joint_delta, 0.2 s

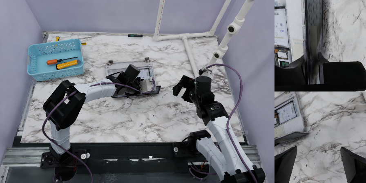R joints 7 37 32 -29 5 28, 242 -267 157, 82 2 -57, -21 -92 -34, 88. L joints -49 109 71 -11 9 40, 310 -51 59, 29 -58 -76, -95 -7 -31, 19. Camera -190 24 964, 48 -8 -87, -9 -100 4

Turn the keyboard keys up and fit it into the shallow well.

L468472460470510473487
